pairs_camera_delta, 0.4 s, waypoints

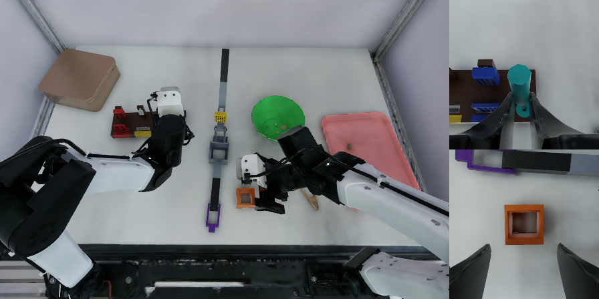R 80 109 663, -72 32 62, -2 -90 44, 67. L -140 -95 747, -7 -74 66, 100 -6 4, 15. Camera 715, 2 -44 -90

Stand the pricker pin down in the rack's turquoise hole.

R: position x=+0 y=+0 z=+0 rotation rx=-0.1 ry=+0.0 rz=+0.0 grip=+1 | L: position x=+4 y=+2 z=+0 rotation rx=-0.6 ry=+0.4 rz=+0.8 grip=-15
